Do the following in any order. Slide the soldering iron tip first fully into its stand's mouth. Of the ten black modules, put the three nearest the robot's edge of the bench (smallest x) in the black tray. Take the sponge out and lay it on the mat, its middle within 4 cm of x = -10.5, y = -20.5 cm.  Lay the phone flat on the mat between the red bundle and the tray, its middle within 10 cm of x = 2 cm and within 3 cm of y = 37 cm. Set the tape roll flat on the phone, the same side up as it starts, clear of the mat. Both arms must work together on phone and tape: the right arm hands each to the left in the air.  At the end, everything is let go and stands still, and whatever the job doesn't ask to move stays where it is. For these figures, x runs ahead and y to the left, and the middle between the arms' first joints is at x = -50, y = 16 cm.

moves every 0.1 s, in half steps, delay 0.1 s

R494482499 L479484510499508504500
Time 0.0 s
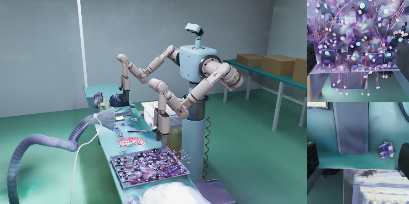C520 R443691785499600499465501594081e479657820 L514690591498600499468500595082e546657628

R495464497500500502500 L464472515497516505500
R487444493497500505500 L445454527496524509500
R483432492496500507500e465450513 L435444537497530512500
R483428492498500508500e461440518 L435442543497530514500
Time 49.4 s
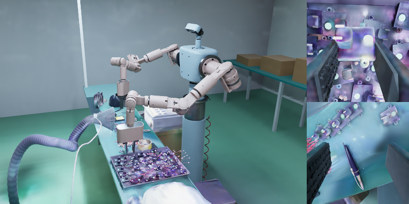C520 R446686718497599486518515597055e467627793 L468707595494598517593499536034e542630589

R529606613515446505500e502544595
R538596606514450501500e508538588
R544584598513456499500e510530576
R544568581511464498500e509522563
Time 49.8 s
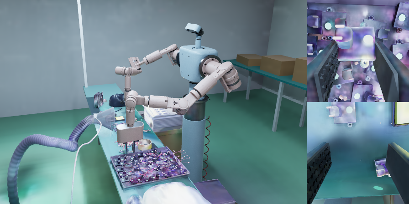C520 R454709743498600496473503596055e467636812 L468707595494598517593499536034e542630589

R536548561509474498500e509514545
R523526536505484497500e505508526
R509510514500494498500e502504511
R502502502
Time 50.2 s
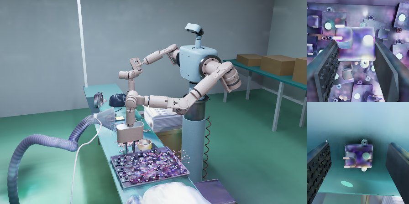C520 R459716751500600500461500592055e469638820 L468707595494598517593499536034e542630589

hold
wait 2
R500510500 L500512502
R502518500 L500524500
R502516500 L500522500
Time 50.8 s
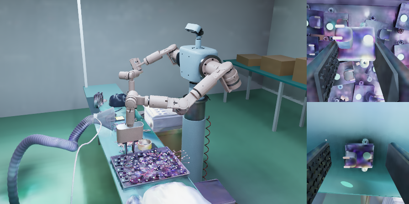C520 R459717751500600499461501592055e469639821 L467708595493598517593500536034e542630589

R500520500 L502518502
R500526500 L500516500
R502518500 L500512500
R502514500 L500508500
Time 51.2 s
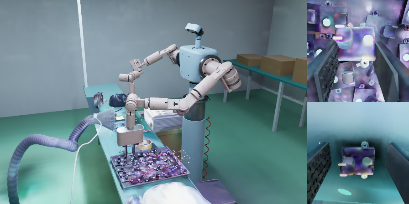C520 R459721752500600499461501592055e470641821 L468712594493598517593500537034e542631590

R500516500 L500508502
R500514500 L500504502
R500512500 L502502500
R500506500
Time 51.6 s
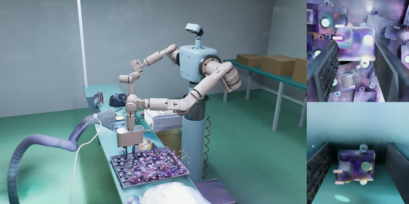C520 R459724752500600499461501592055e471642821 L468713595493598517593500537034e542631590

hold
R500500500500498500460 L500500500498502500515
R500500500500498500460 L500500500498502500515
R500500500502500500467 L498500500500500500508
